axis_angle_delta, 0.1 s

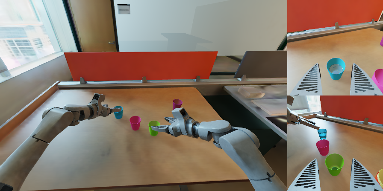R 535 -75 134, 64 54 -54, 64 -76 0, 103. L 684 236 132, 78 -29 -55, -35 -94 0, 99. Base. Camera 49 25 661, 83 0 -56, 0 -100 0

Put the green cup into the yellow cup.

right position: 0.2 0.3 -0.8; rotation: -0.46 0.89 -0.04 0.4; gripper: 10.2
left position: 0.0 0.0 0.0; gripper: 10.0
base: 0.0 0.0 0.0
